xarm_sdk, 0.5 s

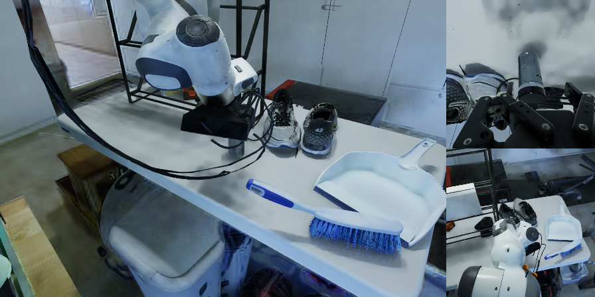R 621 -106 102, 48 28 -83, -48 88 2, 81. Camera 147 -597 476, 57 62 -54, 73 -69 -3
arm.set_servo_cartesian([621.5, -106.1, 101.9, 178.6, 33.5, -152.4])
arm.set_gripper_position(782)

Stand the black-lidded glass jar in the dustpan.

arm.set_servo_cartesian([657.5, -94.7, 59.5, 179.8, 34.2, -152.0])
arm.set_gripper_position(778)
